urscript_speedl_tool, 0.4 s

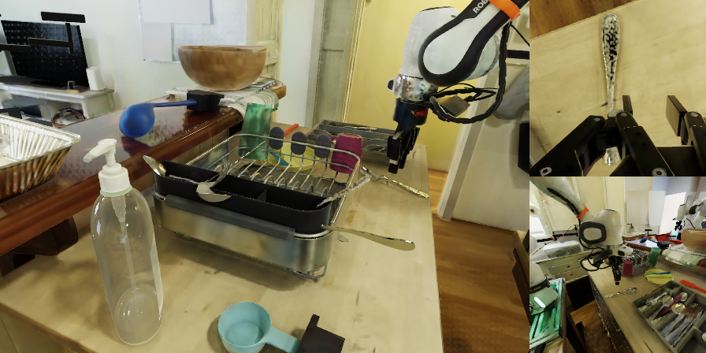R 337 317 723, -1 100 0, -67 -1 -74, 34. Camera 389, 1 44 90, 100 -3 0

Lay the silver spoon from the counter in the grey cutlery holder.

speedl(in_tool([-0.025, -0.059, 0.061, 0.00, -0.01, 0.04]), a=5)
rq_move(153)
